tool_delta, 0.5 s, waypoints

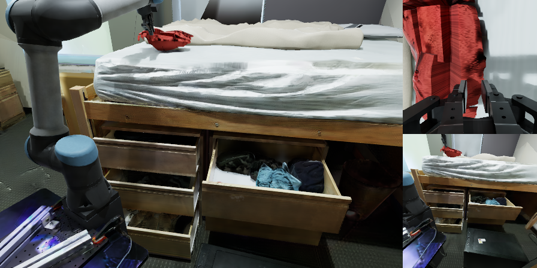R -259 119 1349, 10 85 52, -14 53 -84, 18. Camera 1432, 0 48 88, 100 0 0

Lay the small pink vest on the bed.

R500502498500500498566
